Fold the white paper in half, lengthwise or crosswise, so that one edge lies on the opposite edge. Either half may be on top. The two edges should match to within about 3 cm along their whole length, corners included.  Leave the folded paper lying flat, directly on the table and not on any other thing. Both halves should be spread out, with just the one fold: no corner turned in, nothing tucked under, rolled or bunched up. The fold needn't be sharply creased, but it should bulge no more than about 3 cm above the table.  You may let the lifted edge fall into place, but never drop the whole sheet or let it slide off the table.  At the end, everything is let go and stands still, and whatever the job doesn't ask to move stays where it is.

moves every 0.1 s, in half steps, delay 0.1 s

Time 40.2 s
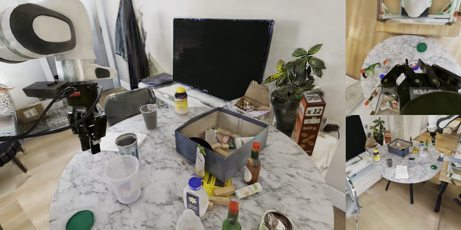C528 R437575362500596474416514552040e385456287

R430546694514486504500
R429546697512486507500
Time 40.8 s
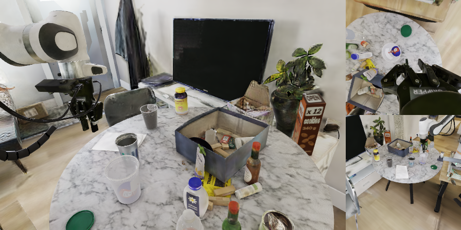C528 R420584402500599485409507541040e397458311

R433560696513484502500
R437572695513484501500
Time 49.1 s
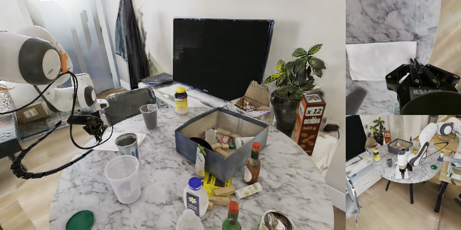C528 R392644467500600497403501523009e404513369

R507432496509502516492
R517404493508500521492
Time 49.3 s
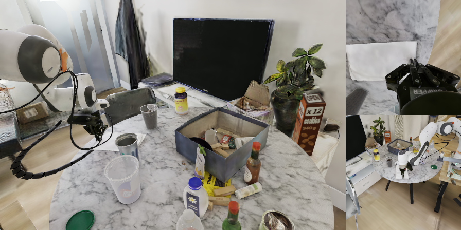C528 R393642467498600499403498524009e405511368

R526384490509498524492
R539382483508498527492
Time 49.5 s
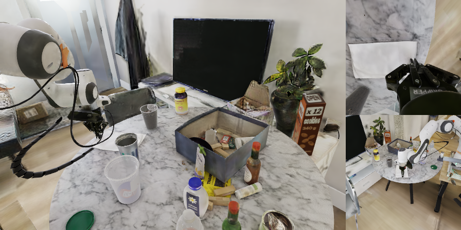C528 R394635467492600501403492525009e409507366

R547386476508496527492
R558398471507496525492
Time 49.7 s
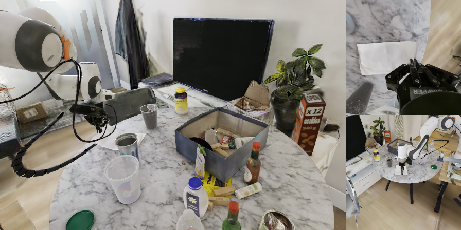C528 R398626467486599503404486525009e413502362

R562408468505496526492
R567424464505496526492
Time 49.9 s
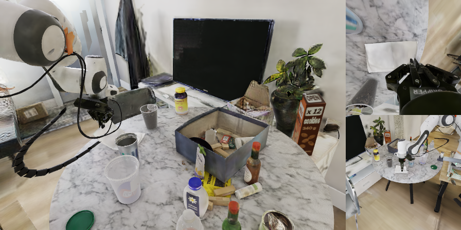C528 R404620466480598505405479525009e418498359

R571434465505496526492
R576450468505494526492
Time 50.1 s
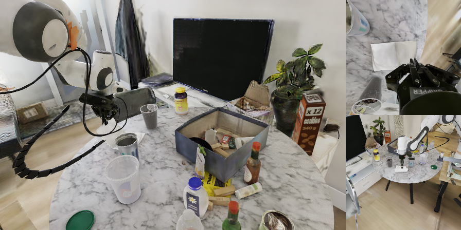C528 R410616464474596506407473525009e423496355

R581460469505494526492
R582476473508496527492
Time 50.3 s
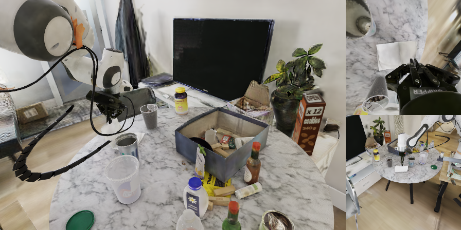C528 R417614461469595507408468524009e428495352

R580488475508496527492
R578508480508496529492
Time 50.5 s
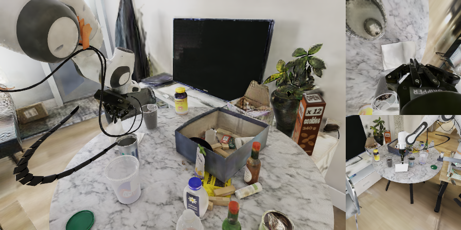C528 R424613458463593508410463524009e432495350

R575524485510496528492
R572542496509496524492
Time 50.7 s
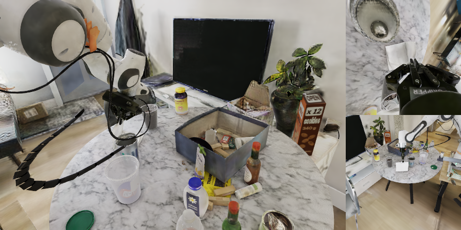C528 R430615455458591508412458523009e436497347

R569552503510498520492
R560562512508498514492
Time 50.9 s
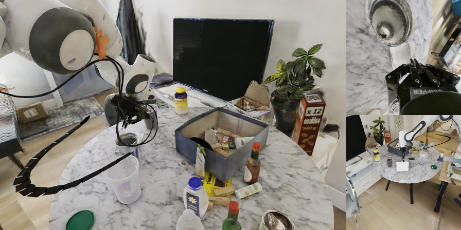C528 R436619453455589509414454522009e441500347

R552566514507498510492
R542568517506498507492
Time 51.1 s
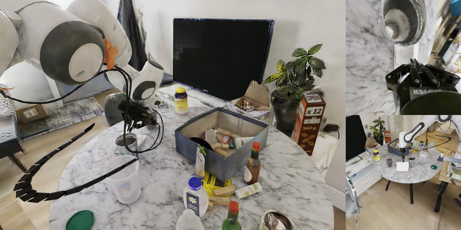C528 R440625452453588510415452522009e443504347

R540568518505496505492
R535562519505496503492
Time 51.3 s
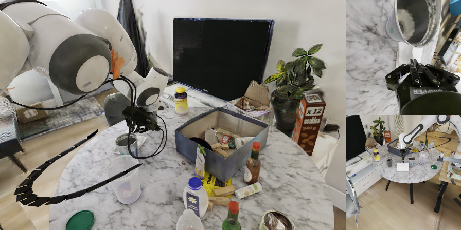C528 R442630451451587510416450522009e445509348

R533556520
R526548520
